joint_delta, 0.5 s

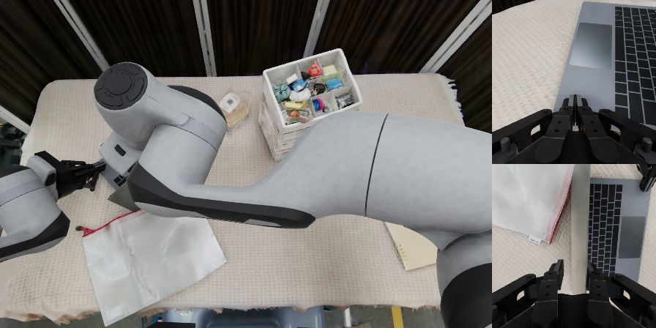R joints -14 47 69 -102 -51 120 -112, 497 202 198, 8 9 -99, 66 74 12, 26. L joints 61 33 -32 -129 -84 155 102, 522 443 33, 61 -38 -70, -53 -85 0, 1. Camera 260 8 831, 34 1 -94, 3 -100 0

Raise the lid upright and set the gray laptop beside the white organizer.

R506493494504511496496475 L511477505486520490480499
